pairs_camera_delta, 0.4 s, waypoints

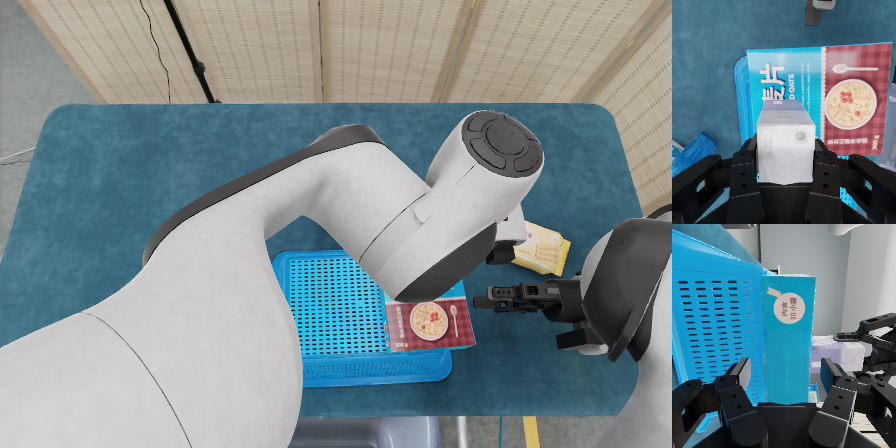R 264 129 705, -100 -3 1, 0 -39 -92, 63. L 125 58 626, -3 38 93, 3 93 -38, 38. Camera 830, 0 -38 -92

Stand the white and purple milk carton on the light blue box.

R: position x=+0 y=+0 z=+0 rotation rx=+0.0 ry=+0.0 rz=-0.1 grip=+1 | L: position x=+1 y=-1 z=-1 rotation rx=-0.1 ry=-0.1 rz=+0.2 grip=-38
